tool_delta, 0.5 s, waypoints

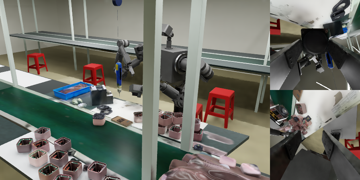R -21 565 1955, 39 77 -51, -4 57 82, 42. L 9 631 1692, -31 46 83, -95 -21 -23, 52. Camera 853, 0 34 94, 100 0 0

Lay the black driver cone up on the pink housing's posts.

R517522489498501506499 L509499505502511500487
